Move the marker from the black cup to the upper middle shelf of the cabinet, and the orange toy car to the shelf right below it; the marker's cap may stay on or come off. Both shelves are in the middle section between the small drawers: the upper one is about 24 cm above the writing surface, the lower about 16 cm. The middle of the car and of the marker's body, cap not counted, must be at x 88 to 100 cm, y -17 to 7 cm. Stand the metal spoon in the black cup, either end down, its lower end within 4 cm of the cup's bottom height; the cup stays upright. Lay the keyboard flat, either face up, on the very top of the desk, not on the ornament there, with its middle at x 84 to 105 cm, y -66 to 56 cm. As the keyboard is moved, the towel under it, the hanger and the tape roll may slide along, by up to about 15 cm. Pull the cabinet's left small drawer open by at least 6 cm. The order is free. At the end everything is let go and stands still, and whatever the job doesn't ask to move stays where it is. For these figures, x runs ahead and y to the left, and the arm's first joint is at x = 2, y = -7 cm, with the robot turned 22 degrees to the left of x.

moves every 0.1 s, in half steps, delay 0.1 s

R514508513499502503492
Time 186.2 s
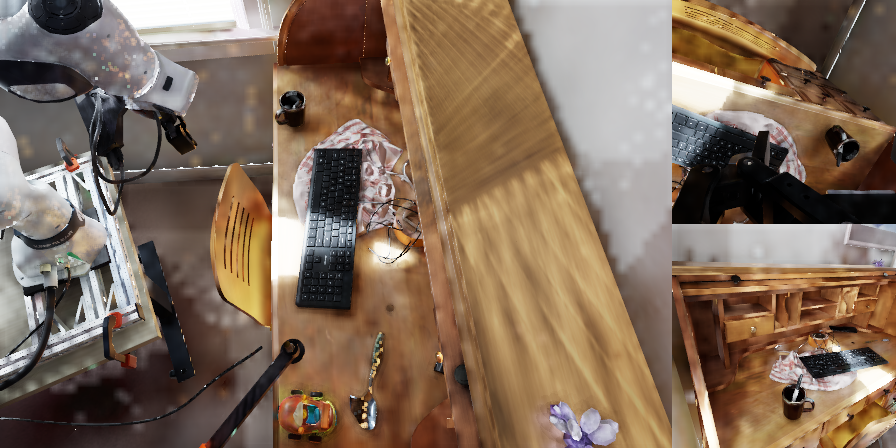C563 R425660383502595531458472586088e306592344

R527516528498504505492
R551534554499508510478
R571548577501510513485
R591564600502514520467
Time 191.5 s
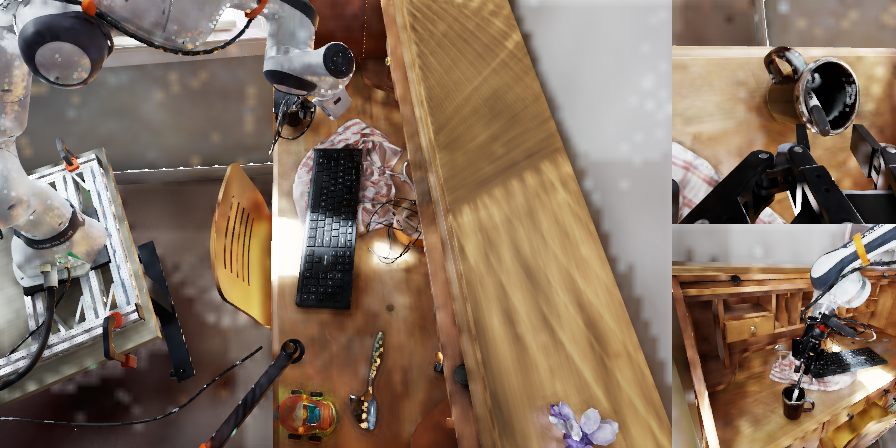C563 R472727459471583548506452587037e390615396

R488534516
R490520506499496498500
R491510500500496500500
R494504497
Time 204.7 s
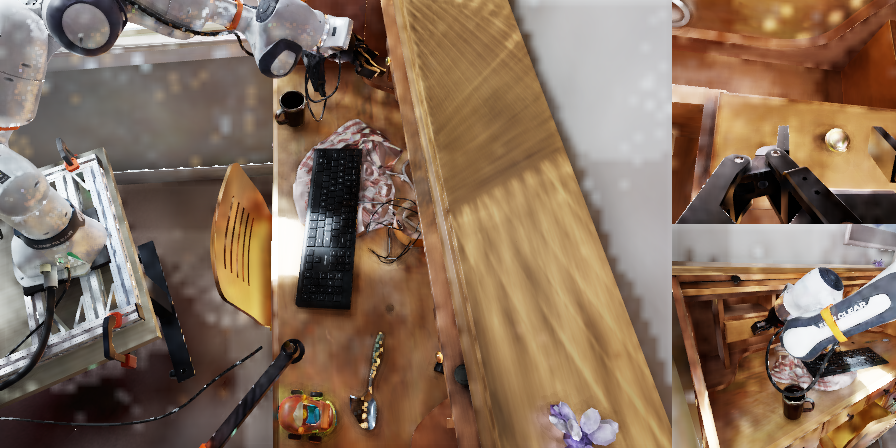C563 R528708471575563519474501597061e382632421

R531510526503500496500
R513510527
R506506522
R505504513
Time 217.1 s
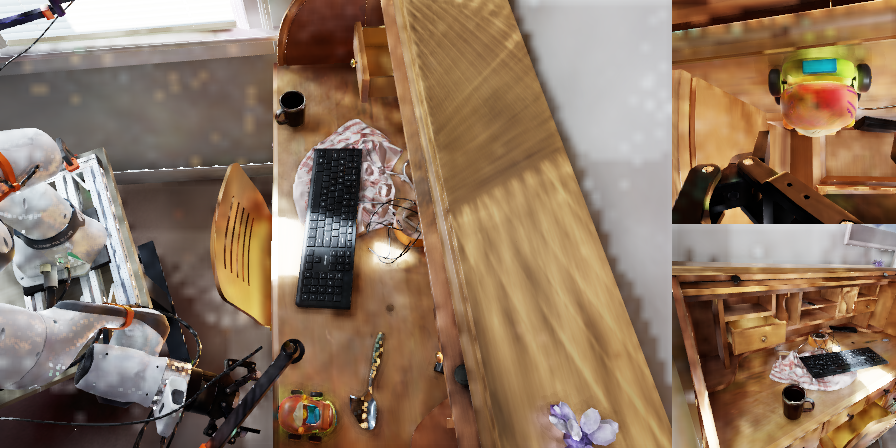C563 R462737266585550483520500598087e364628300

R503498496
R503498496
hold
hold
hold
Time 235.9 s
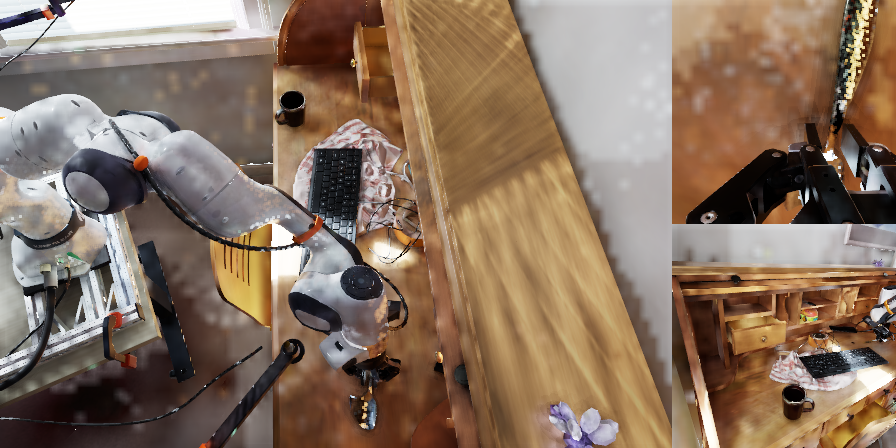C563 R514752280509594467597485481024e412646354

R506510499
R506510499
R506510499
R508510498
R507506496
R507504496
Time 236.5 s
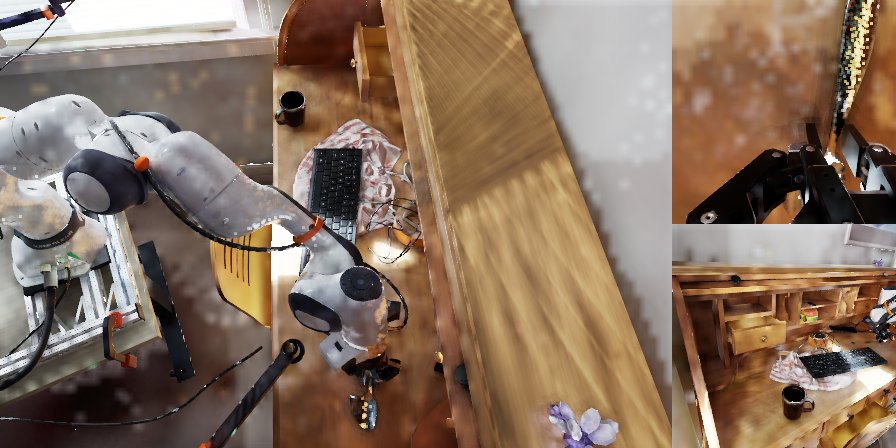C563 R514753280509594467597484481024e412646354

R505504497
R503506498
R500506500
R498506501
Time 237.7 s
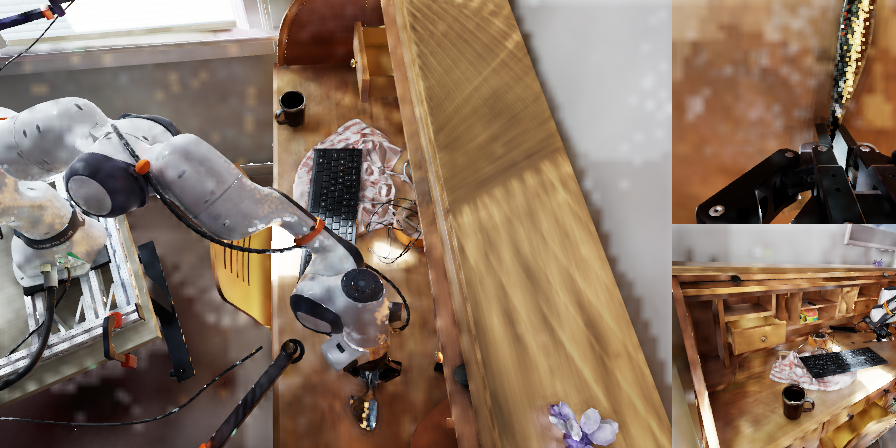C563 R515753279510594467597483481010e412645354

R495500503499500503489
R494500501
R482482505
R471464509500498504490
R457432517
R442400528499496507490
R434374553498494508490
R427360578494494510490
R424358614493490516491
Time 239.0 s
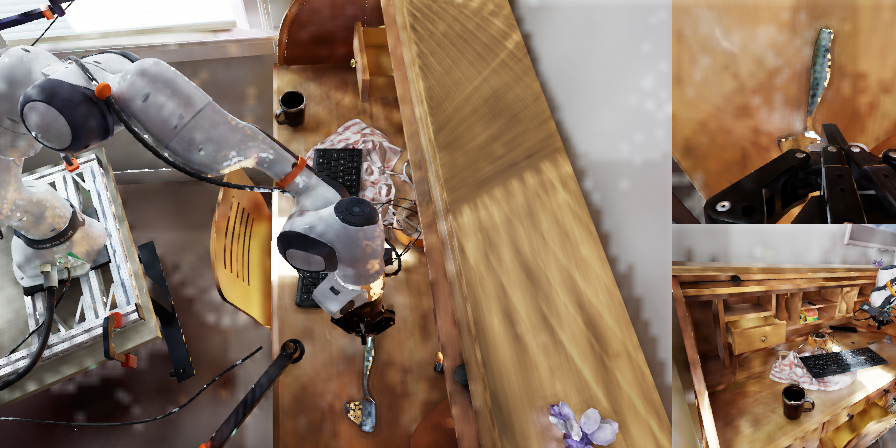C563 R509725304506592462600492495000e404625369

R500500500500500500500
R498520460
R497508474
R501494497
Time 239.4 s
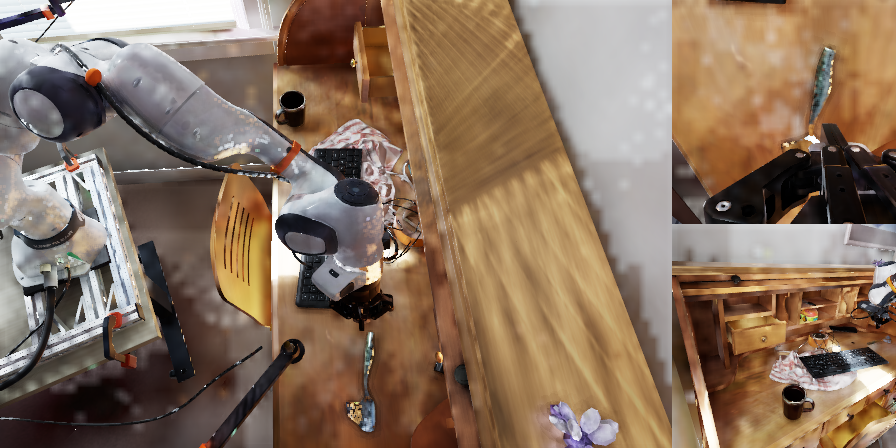C563 R509726303505592462600492495000e402622371

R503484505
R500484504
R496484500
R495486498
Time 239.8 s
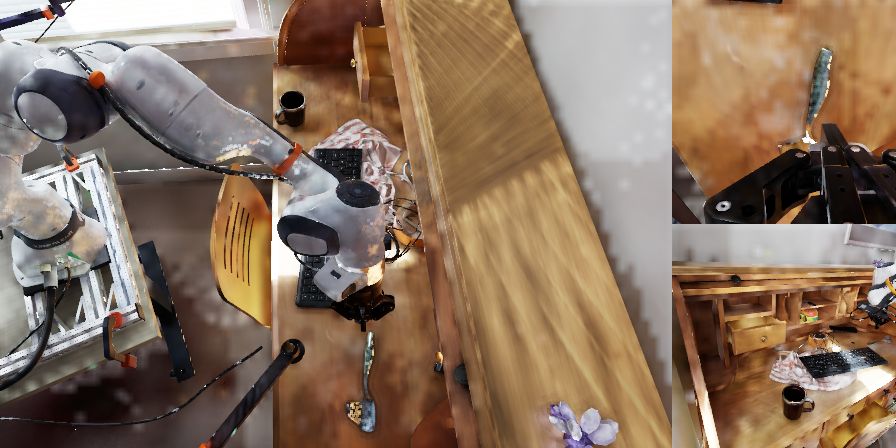C563 R510726304506592462600492495000e403623371

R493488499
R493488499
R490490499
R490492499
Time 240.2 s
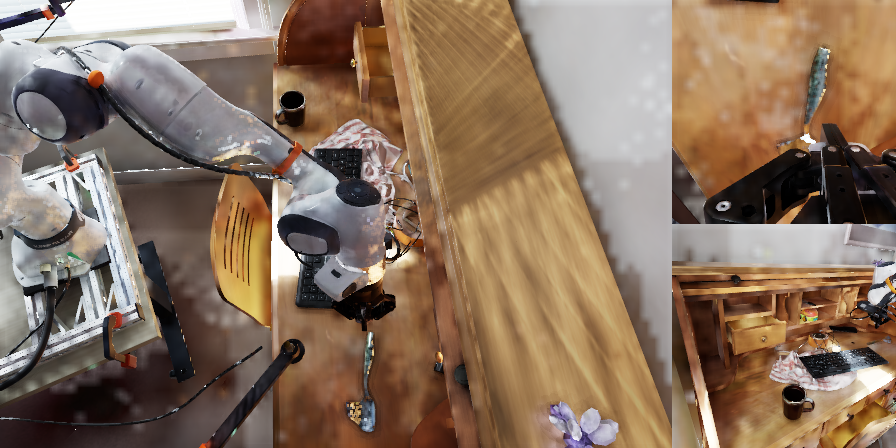C563 R510725304507592462599491495000e403623371

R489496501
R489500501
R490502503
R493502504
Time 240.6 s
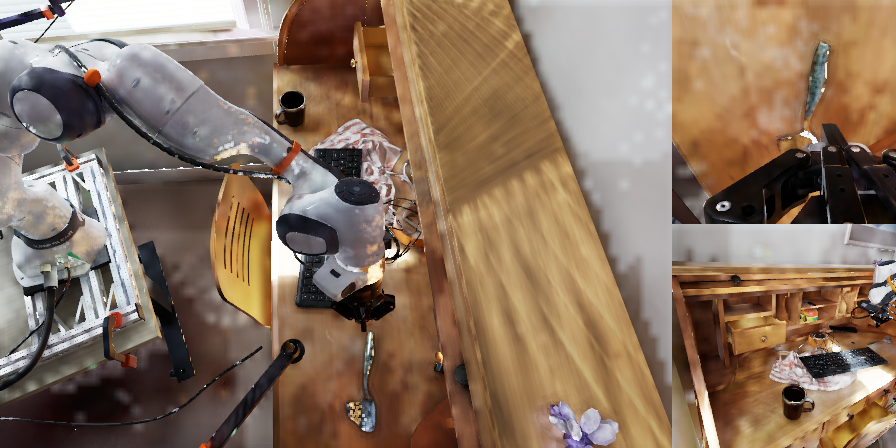C563 R509724303506592462600491496000e402622371

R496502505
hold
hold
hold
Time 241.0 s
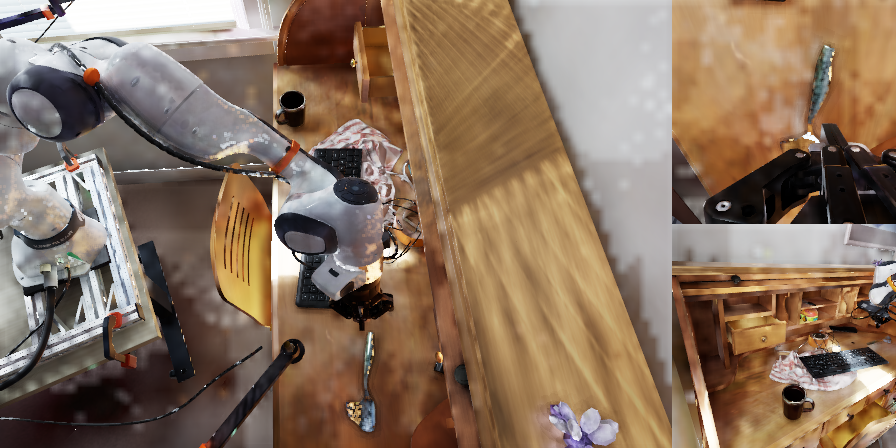C563 R509725304506592462600492496000e402622371

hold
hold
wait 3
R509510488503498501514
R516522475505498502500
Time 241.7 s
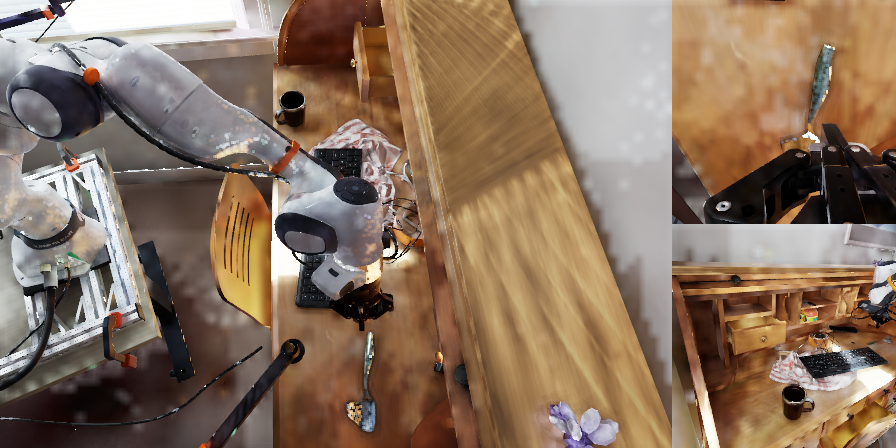C563 R509725304506592462600492495001e402622370

R522538453511496503511
R530556435514492504500
R538572417518490504509
R543582409518490504510
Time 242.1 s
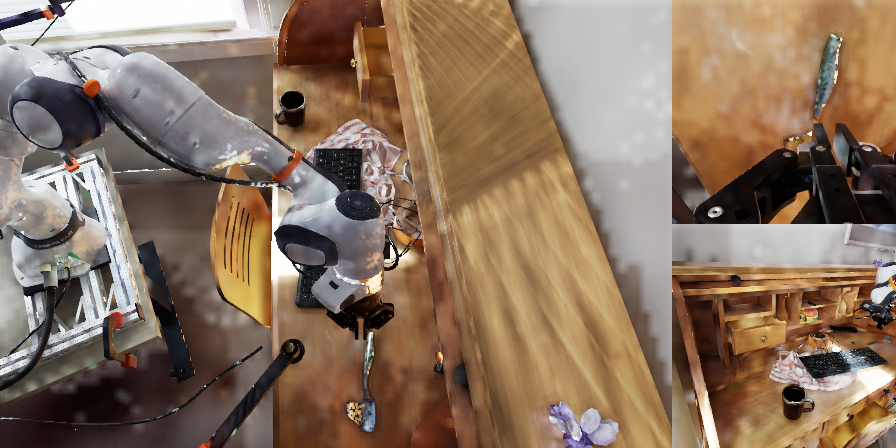C563 R508728297504594465600494495014e404625365

R541580417517490502515
R539576430514492501506
R533562452512492500507
R528548468511494499500
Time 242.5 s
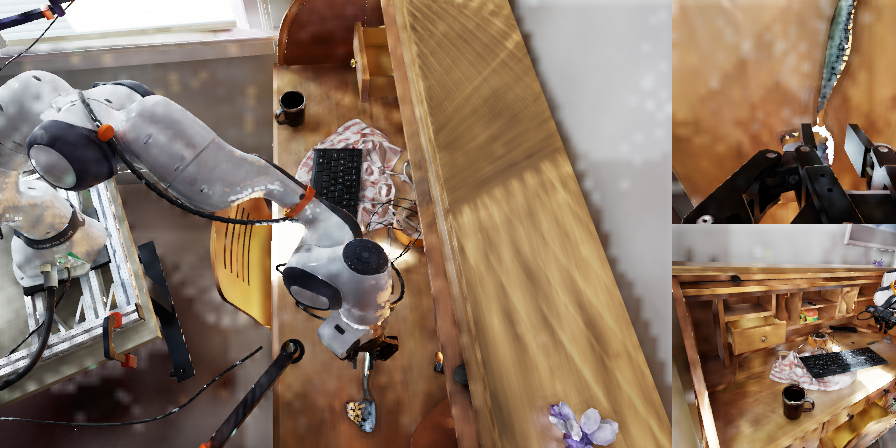C563 R509737284502595470600496496029e407632356

R519534485507496496500
R508524493504498495500
R508520498503496496500
R509518500503496496500
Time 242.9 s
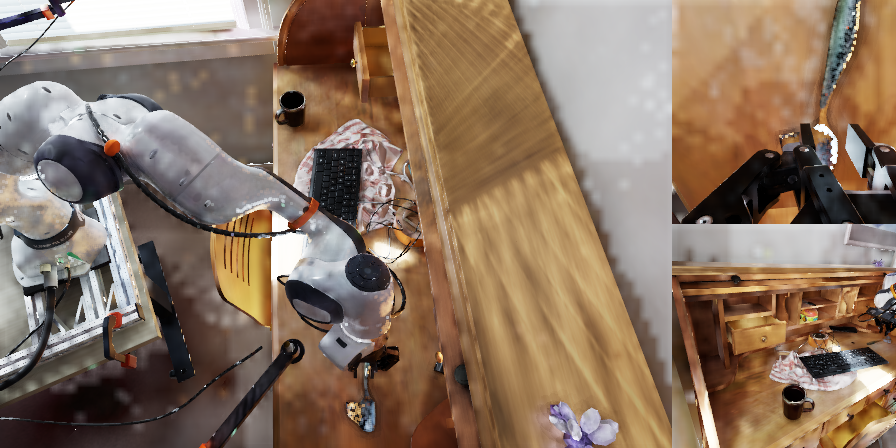C563 R509739282502596471600497496031e408636353

R509518500503496496500
R509516500503496496500
R509516500503496496500
R509516500503496496500
R511516499503496496500
R508514498
R507510496
R504504495
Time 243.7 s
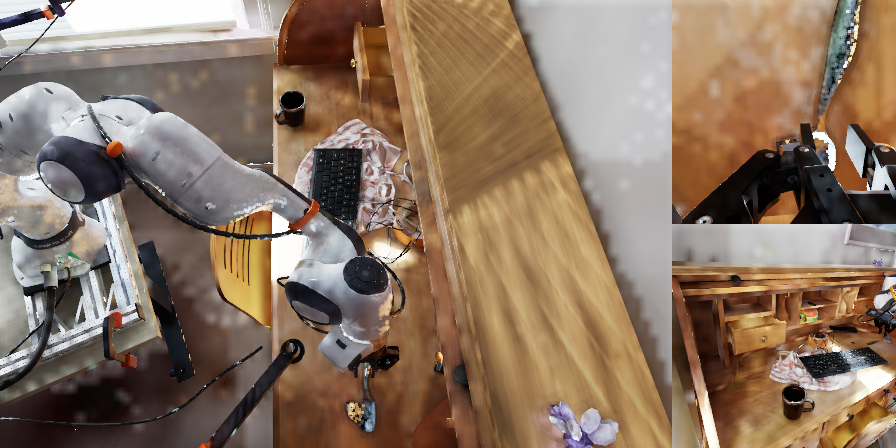C563 R510741283504596472600495498031e409636353

R504498495
R503496496
R503496496
R503496498
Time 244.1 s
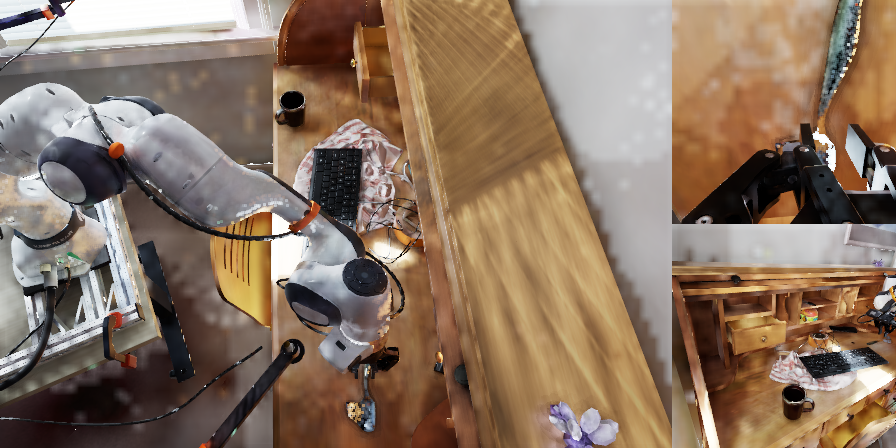C563 R510741282504596472600495498031e409637353

hold
hold
hold
hold
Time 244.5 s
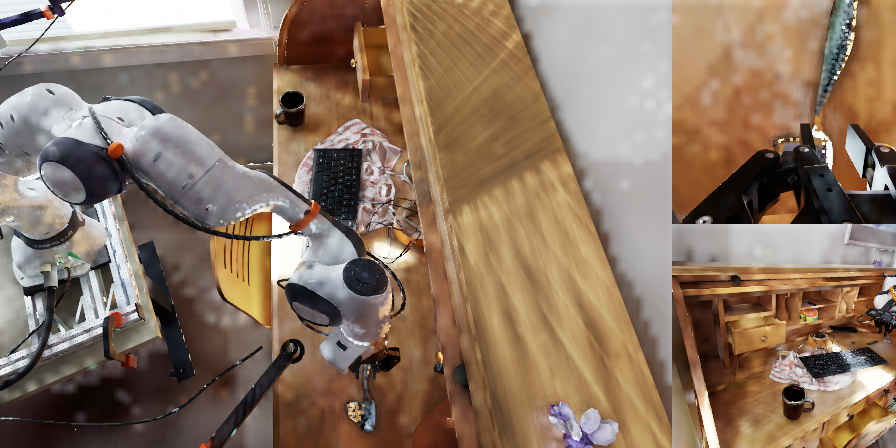C563 R511741282505596472600495498031e409637353

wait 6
R505514497
R511528491502500499500
R515542489
R515552487
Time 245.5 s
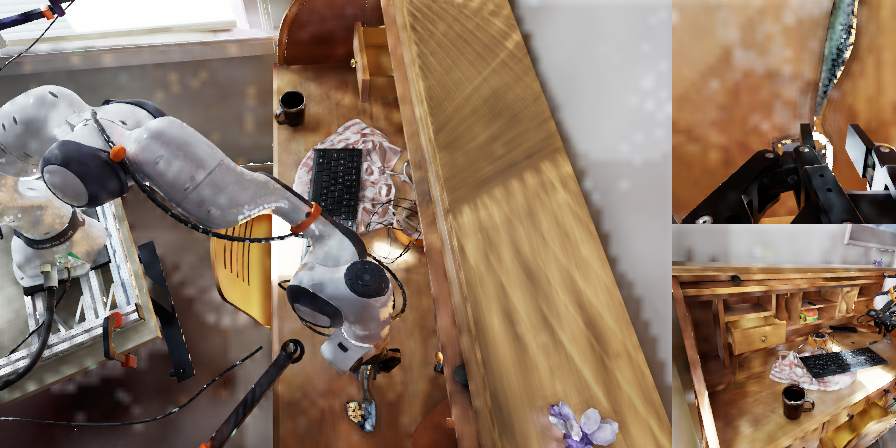C563 R511743282504596472600495498031e410639352

R517556486501500497493
R518556487501498497493
R517546490501498497494
R514536492
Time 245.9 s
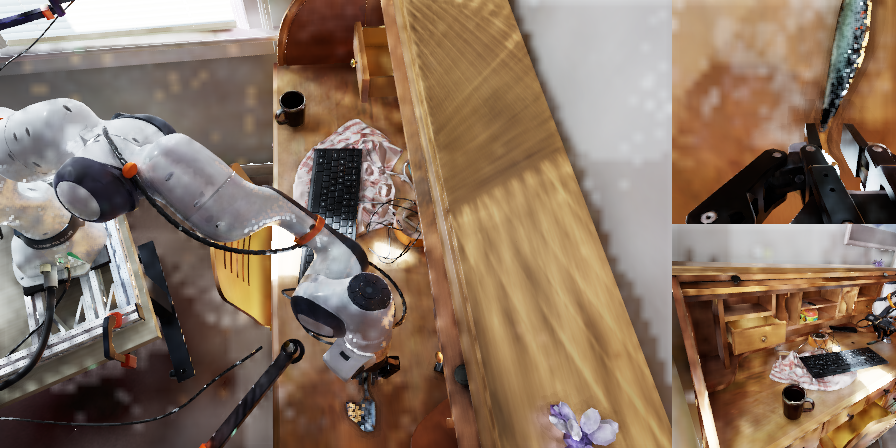C563 R512751280503596473600496498024e411645350

R508522498
R499510503498498497500
R500506504
R499506503
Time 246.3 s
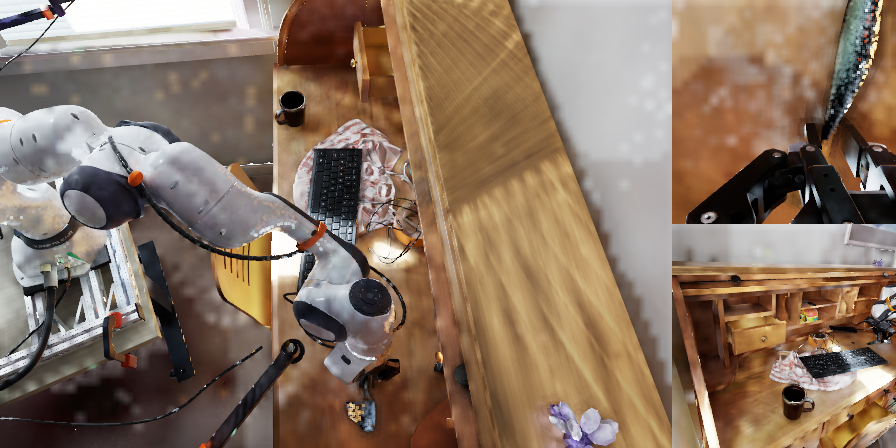C563 R512754279503596473600496498024e412647349

R497506504
R497506504
R497506504
R497506504
R496506505
R496506505
R494506506
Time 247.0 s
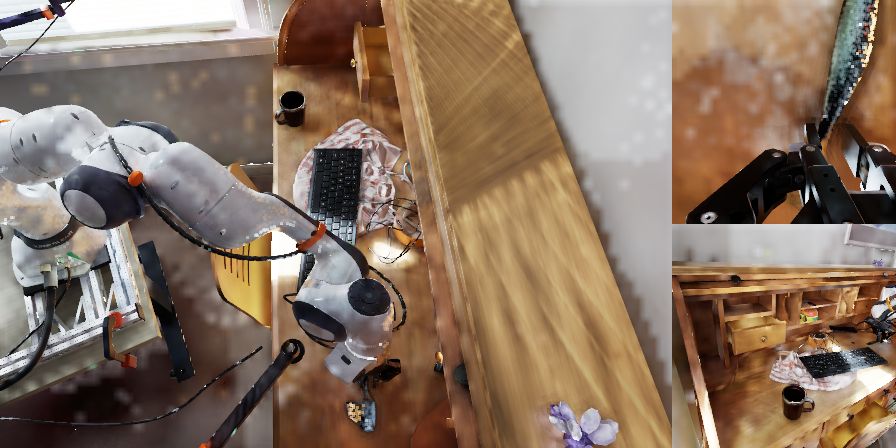C563 R513754279504596473600495498024e412647349

R492506507
R492506507
R492504507500500500475
R492502507500500500475
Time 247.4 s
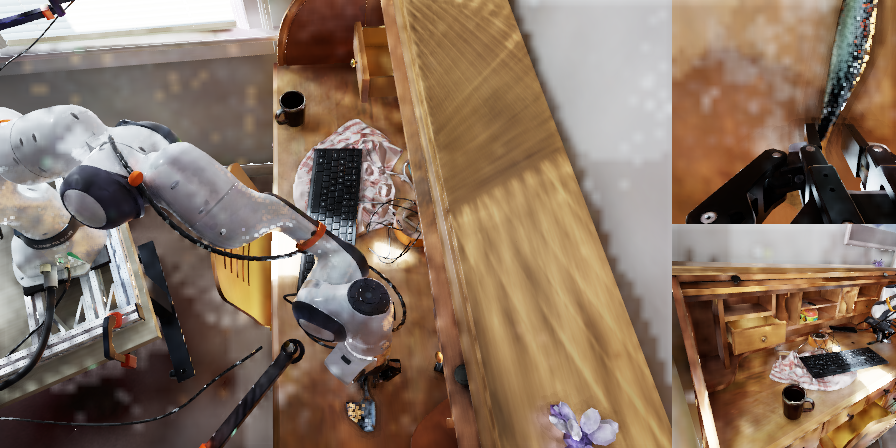C563 R513753279505596473600495498022e411647349

R492502507500500500478
R494502506500500500488
R494500506500500500489
R494500506500500500489
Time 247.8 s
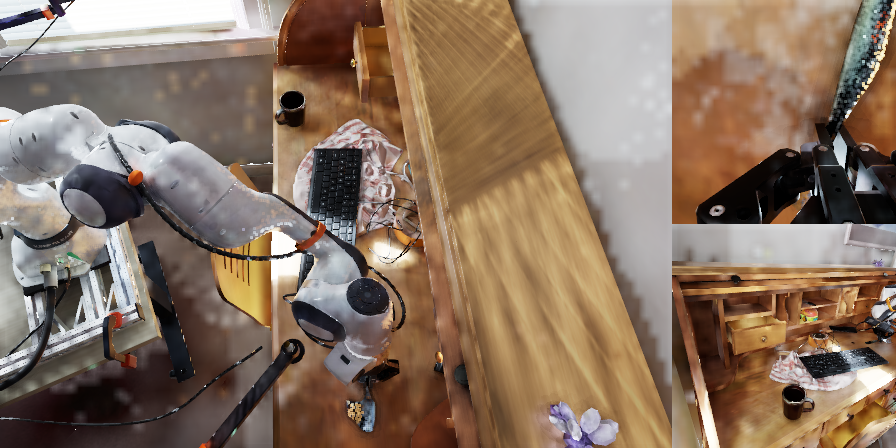C563 R512754279505596473600494499010e411647349

R494500506500500500489
R495500507
R495500507
R495500507
R495500507
R495500507
R495500507
R495500507
R495500507
R495500507
R494500506
R494500506
R494500506
R494500506
R494502506
R494502506
R494502506
R494502506
R483484510
R473466513
R457434522500498504490
R448404529498498505490
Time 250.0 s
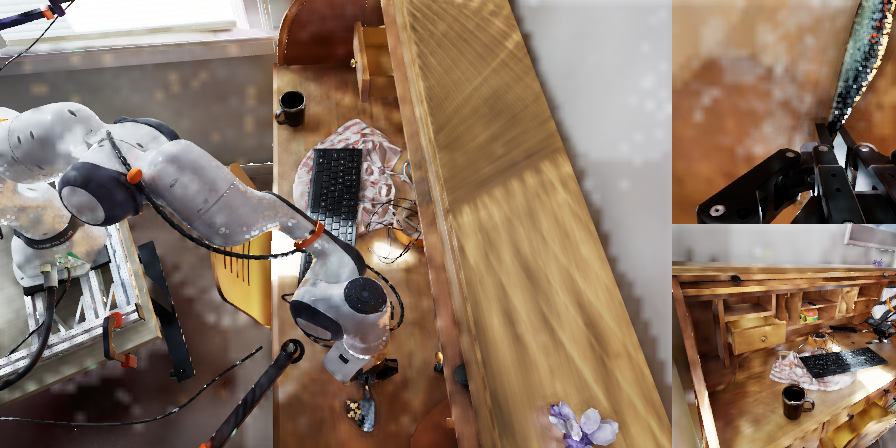C563 R511753280505596473600494499010e411643351

R443382550495496507490
R438374569491494508490
R434374603487490514490
R433378629484486516490
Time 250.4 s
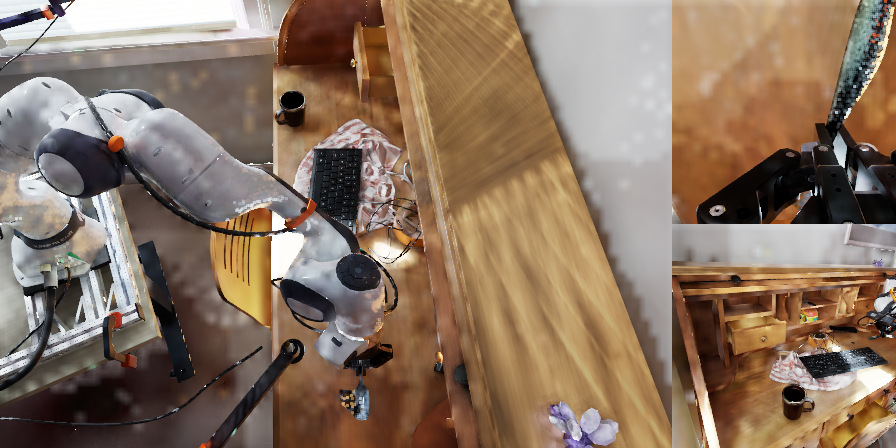C563 R507738288504595469600497504010e407631359

R432384648483486519490
R430386654484486520490
R430392654481486520490
R434394647479486516490
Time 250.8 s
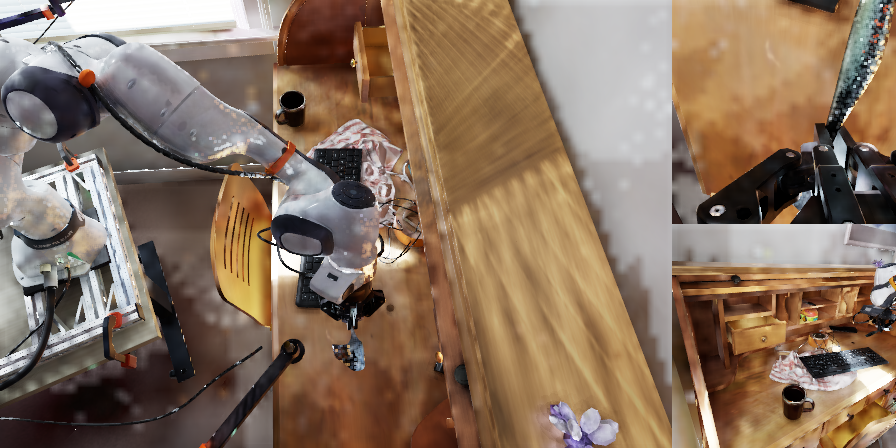C563 R502724312500592462599506515010e398618373

R436400644477486513490
R441404643477486508490
R442408642475484505490
R445410643473484501490
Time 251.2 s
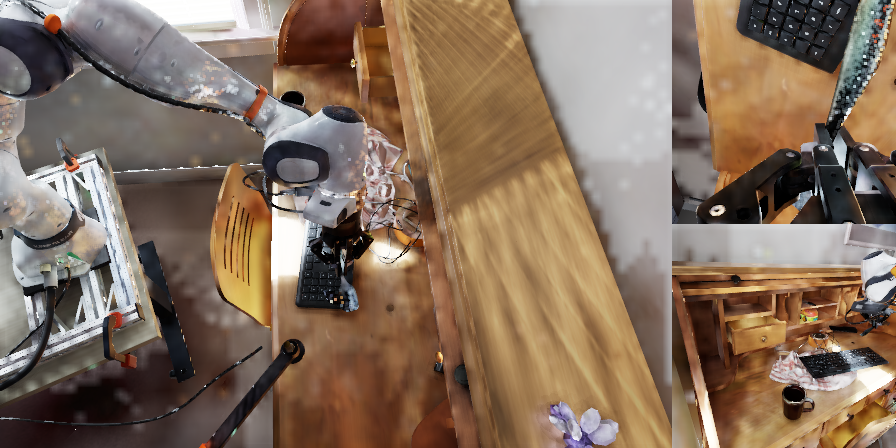C563 R497713336500588452596514525010e388609384

R448416644471484498490e413448549
R452418644469484494490e418456546
R457424644467484491490
R461428643465484487490
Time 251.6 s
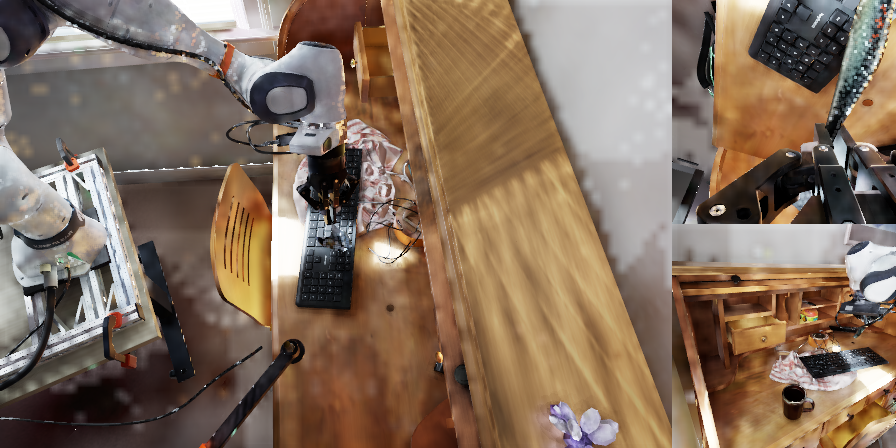C563 R491704362507581441592517534010e377603393

R465430641466484485490
R471428640465484483490
R478436641465484478490
R485442646466482476490
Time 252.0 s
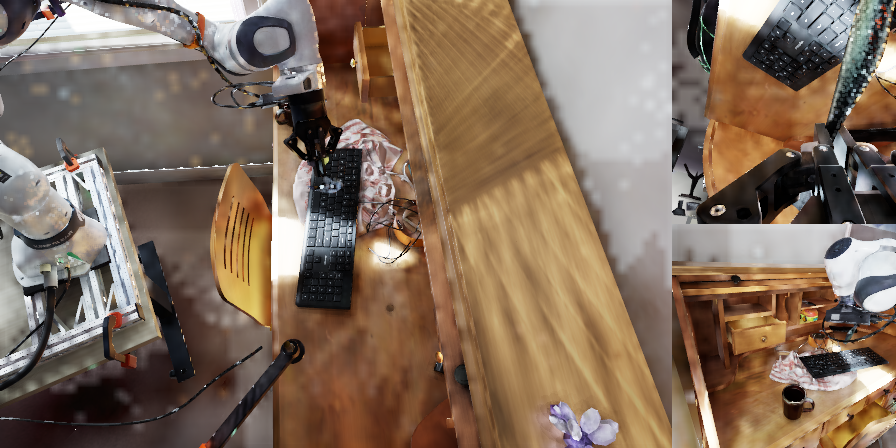C563 R486699387518571431589518542010e369602401

R492452649463480470490
R496460652461478467490
R498472655458476462490
R498480657456474458490
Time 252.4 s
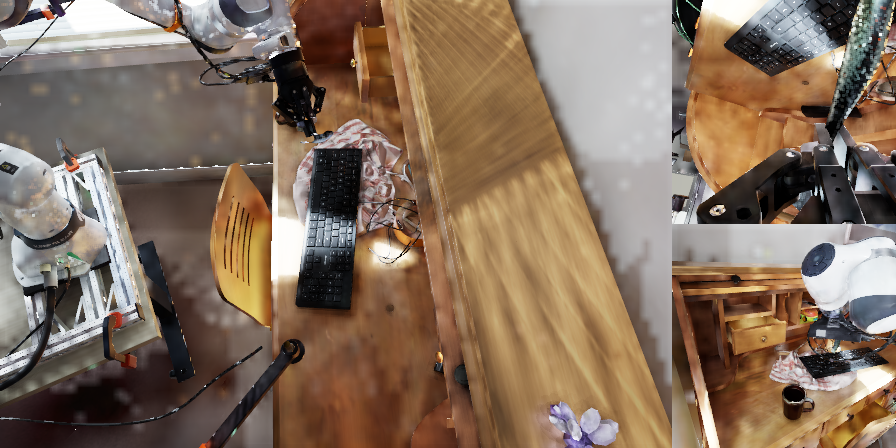C563 R481697412535558426584516552010e363605410

R498486659456470454490
R500490663456468451490
R499492659458468450490
R500492656461470451490
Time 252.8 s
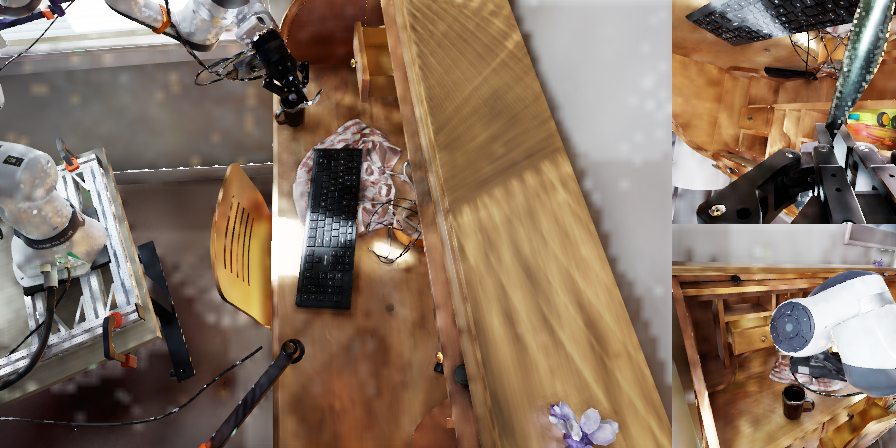C563 R477700436557536426576513564010e356615423

R504486638466474455490
R508482621472478458490
R511472593479482466490
R512466571485486469490
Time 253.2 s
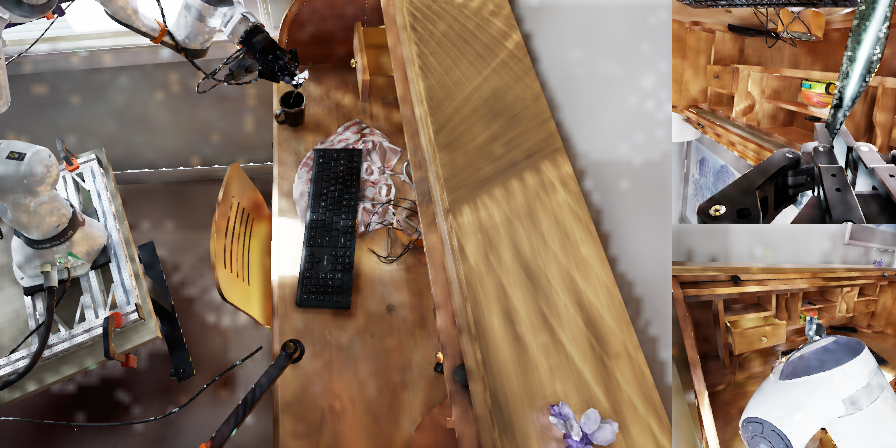C563 R474704454570517431568513572010e351626433

R510460547495490480490
R509456532503492489490
R507454521504496491490
R509456516505496493490
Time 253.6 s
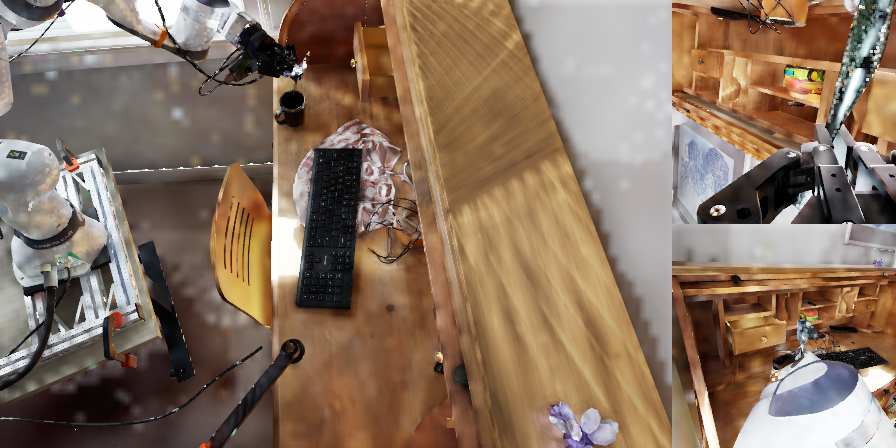C563 R474704458573513433566513574010e350630436

R509458511504496491490
R509462511502496492490
R509462509502496492490
R509464509502496492490
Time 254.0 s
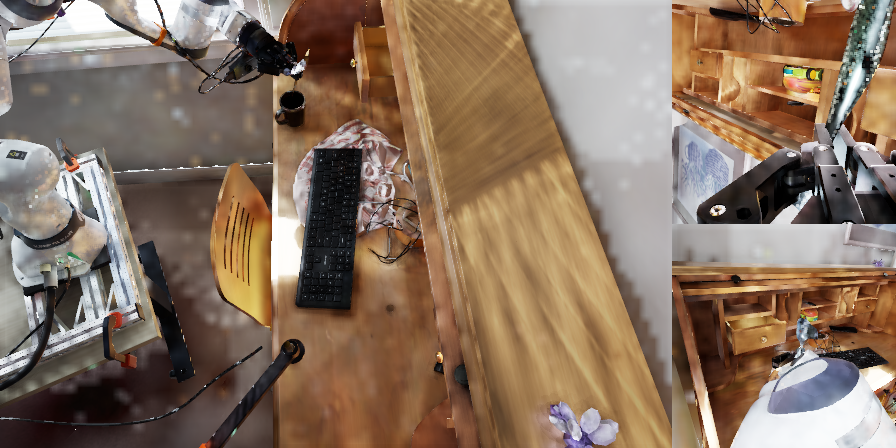C563 R474703459573513433566512574010e350629436

R507468508503498494490
R505478504
R500488500
R499496498
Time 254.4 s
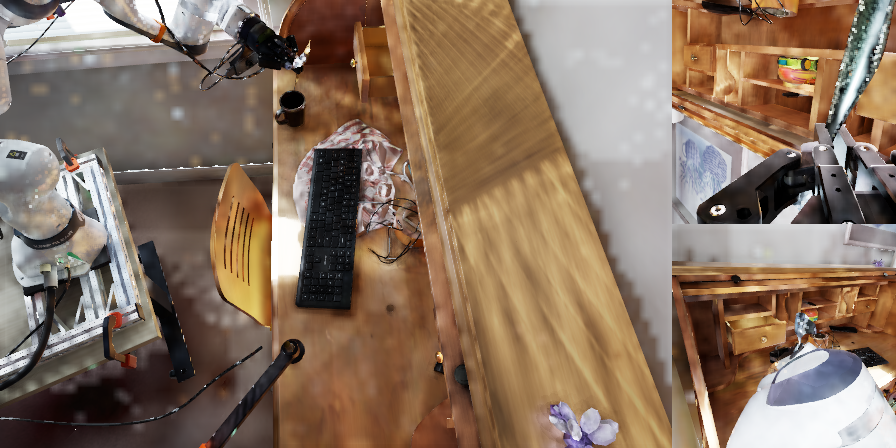C563 R475699460575512435565509576010e350628435

R498502497
R498502497
R498502497
R498504497
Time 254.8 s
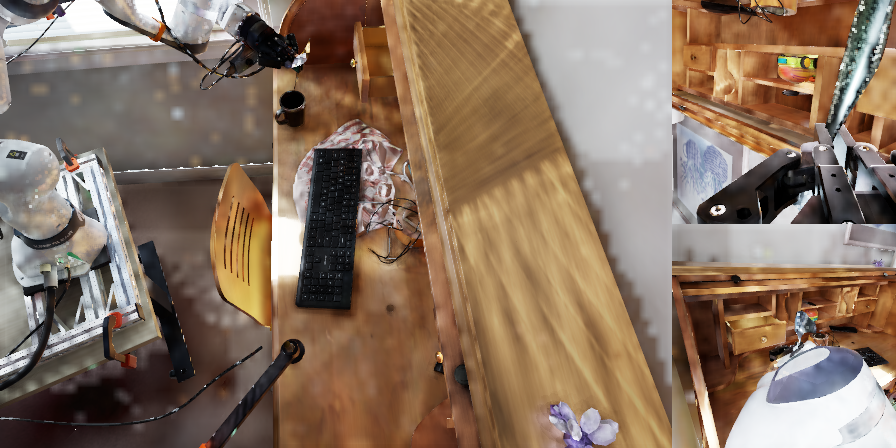C563 R475699460574512434565509575010e350627435

R499504498
hold
hold
hold
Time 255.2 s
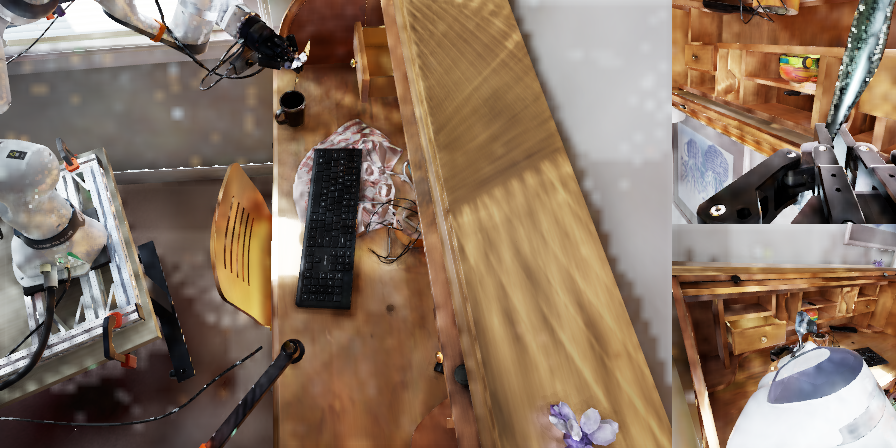C563 R475699460574512434565509575010e350628435

hold
R493510499493500492490
R485518497487500485490
R488538502487500485490
R491554508491502489490
R500562512496502493490
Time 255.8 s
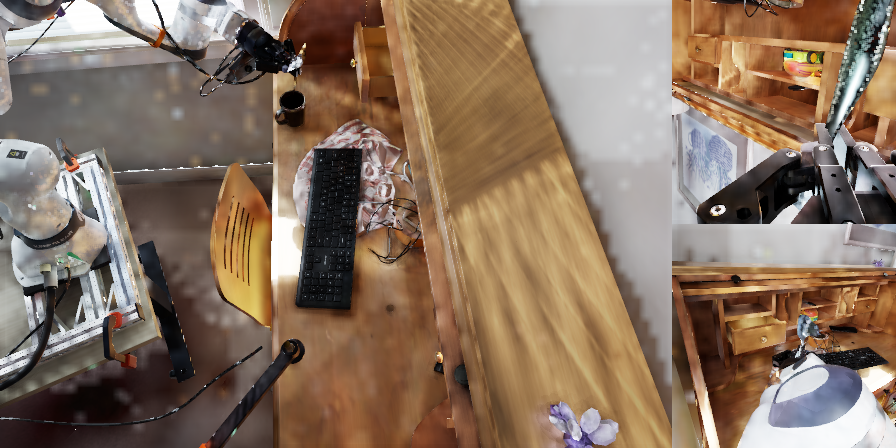C563 R472703459574505433566509575010e349632437

R506560515
R509560516
R508562514503506501490
R506564510505506502490
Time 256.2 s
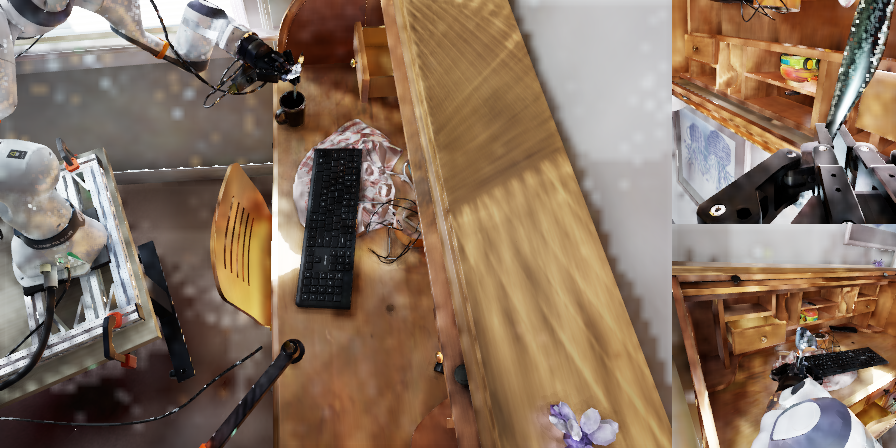C563 R472711460575502434565509575010e349638440

R504566511505506502490
R501568511505506502490
R501568511504506503490
R501562511504506503490
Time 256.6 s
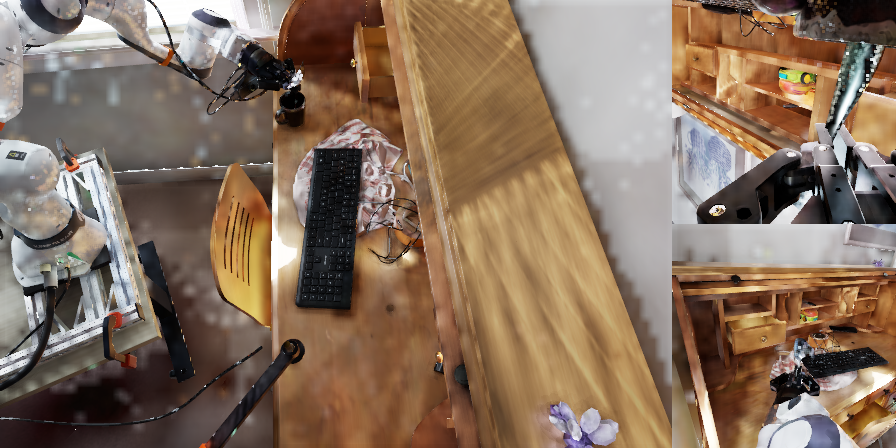C563 R472720461575502434566509575010e351644441

R500556509504504503490
R497540504505504504490
R495526498504502507490
R496516497504502507490
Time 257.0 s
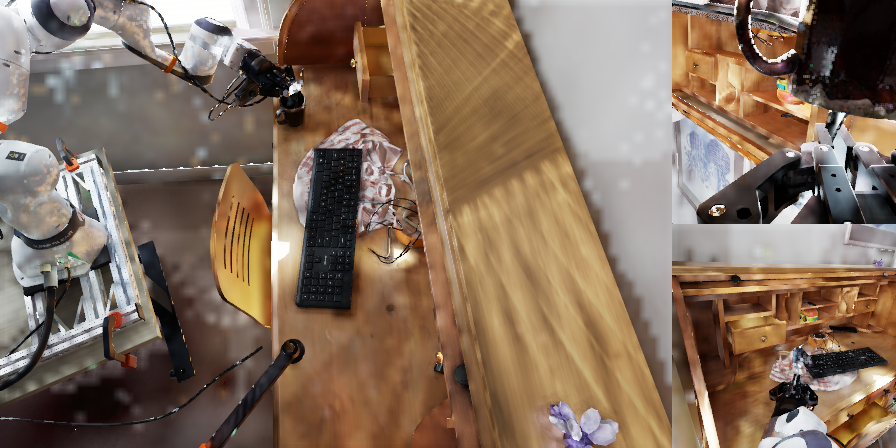C563 R471725462575502434565510575010e351648442

R499510498506502506490
R498510497506502506490
R498510497506502506490
R498510497506502506490
R498510497506502506490
R499508498506502506490
R501506497503502505490
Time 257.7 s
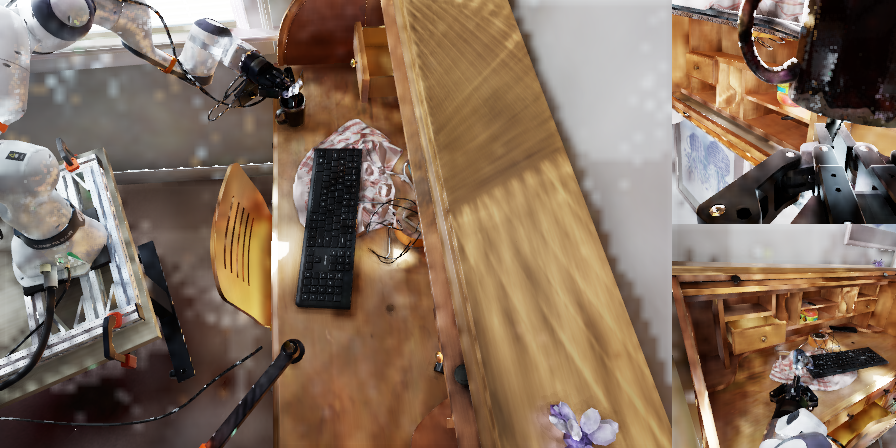C563 R470726462575503434565510575010e351648442

hold
hold
hold
hold
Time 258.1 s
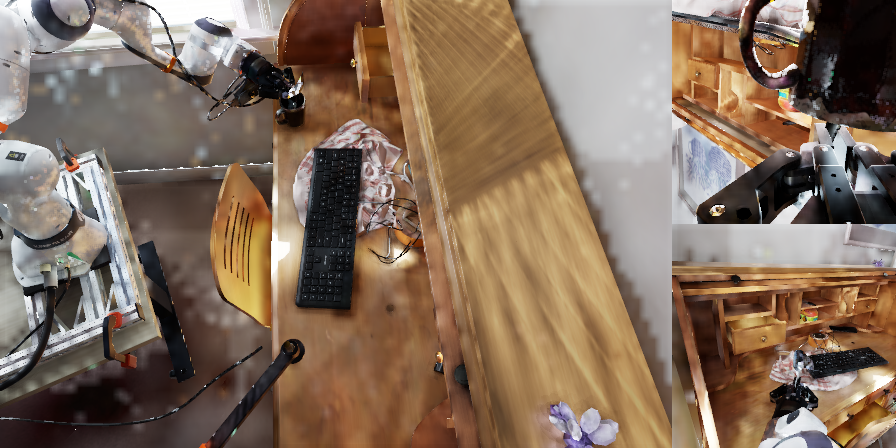C563 R470727462575505434566509575010e351648442

hold
hold
hold
hold
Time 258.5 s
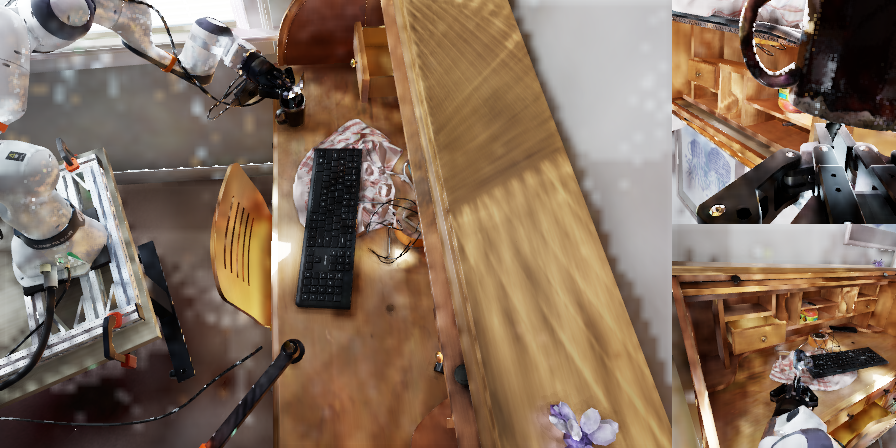C563 R471726462575505434566510575010e351648442

hold
R498500501500500500528
R498500501500500500528
R498500501500500500527
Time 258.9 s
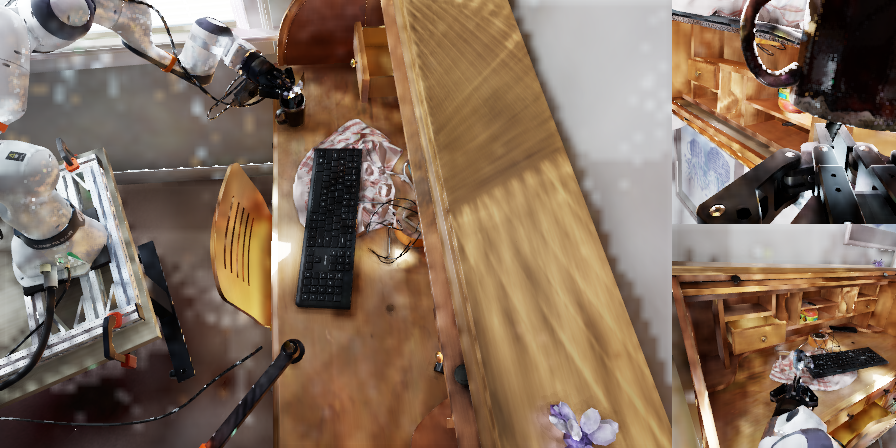C563 R471726462575505434566510575019e351648442

R497500502500500500518
R497500502500500500509
R497500502
R483482507
